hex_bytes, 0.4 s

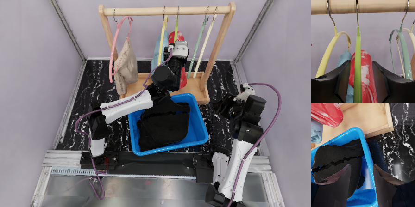R 282 686 384, -14 49 86, 90 42 -9, 40. L 79 487 556, 13 -33 93, 99 2 -13, 39. Camera 972, -1 87 50, 100 1 0

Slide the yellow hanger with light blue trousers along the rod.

8008008008008008008CCA156926907BD87B7818DA
